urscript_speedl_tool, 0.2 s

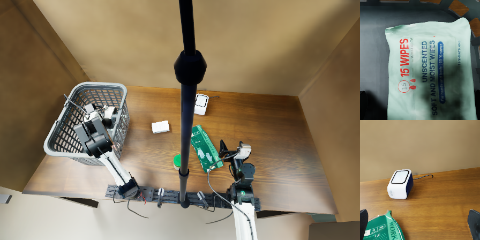R 273 788 373, -5 5 100, 98 19 4, 102. L -385 927 569, 27 84 47, 96 -21 -17, 97. Camera 979, 1 84 54, 100 -1 0

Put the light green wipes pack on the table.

speedl(in_tool([0.000, 0.000, 0.000, 0.00, 0.00, 0.00]), a=5) # right
rq_move(0) # right
speedl(in_tool([-0.001, -0.001, 0.005, 0.34, 0.00, 0.02]), a=5) # left
rq_move(12) # left
